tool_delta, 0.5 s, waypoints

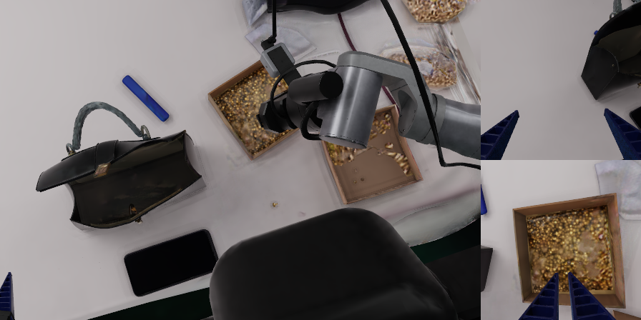R 58 1025 260, -37 90 23, 83 21 52, 14. L -401 898 -29, 8 59 81, 100 -2 -9, 103. Camera 1096, 0 99 16, 100 0 0

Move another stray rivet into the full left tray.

R347579418481453479499
